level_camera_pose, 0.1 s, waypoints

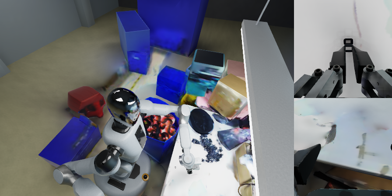R 20 1168 71, 82 57 -11, -14 1 -99, 98. L 358 1315 399, 25 97 0, 0 0 -100, 13. Camera 1347, 0 72 69, 100 0 0
R505792268582557489486501401098 L589829350525597500500500400013

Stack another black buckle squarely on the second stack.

L590828349525597500500500400007
